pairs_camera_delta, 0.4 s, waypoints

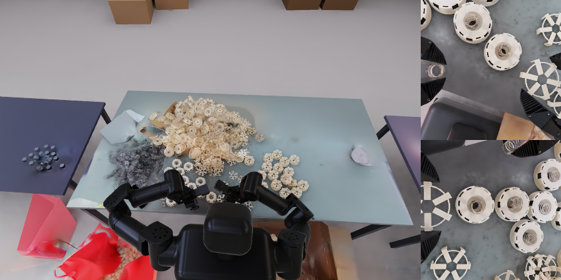R 69 353 1334, -38 36 85, 41 -76 50, 62. L -83 381 1306, 24 49 84, 30 79 -54, 17. Camera 1353, 0 -56 -83

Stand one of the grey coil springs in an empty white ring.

R: position x=-13 y=+2 z=-4 rotation rx=-0.1 ry=+2.0 rz=+3.5 grip=-11 | L: position x=-42 y=-18 z=+0 rotation rx=+0.6 ry=+0.1 rz=+0.0 grip=-1
